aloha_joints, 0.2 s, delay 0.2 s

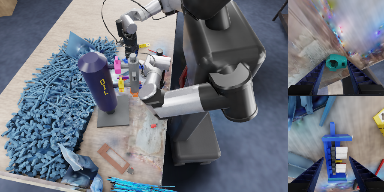R joints -30 -70 36 -93 -72 76 -37, 311 -381 38, 0 0 -100, -49 -87 0, 76. L joints -71 5 -85 -90 58 85 34, 176 -88 14, 1 1 -100, -75 -66 -1, 65. Camera 278 469 887, -3 -53 -85, -100 5 0
[-1.237, 0.086, -1.480, -1.574, 1.014, 1.482, 0.599, 0.63, -0.519, -1.217, 0.634, -1.625, -1.263, 1.329, -0.643, 0.74]

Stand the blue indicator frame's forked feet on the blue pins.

[-1.237, 0.085, -1.480, -1.574, 1.014, 1.482, 0.600, 0.63, -0.516, -1.192, 0.646, -1.594, -1.245, 1.310, -0.654, 0.74]
